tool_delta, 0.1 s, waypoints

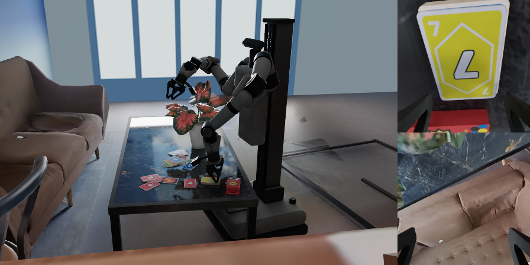R -151 497 1919, -52 84 -18, -20 -32 -93, 89. L 89 789 1553, 18 98 -2, 19 -2 98, 68. Camera 820, 0 34 94, 100 0 0

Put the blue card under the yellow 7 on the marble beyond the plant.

L514497467507499514501
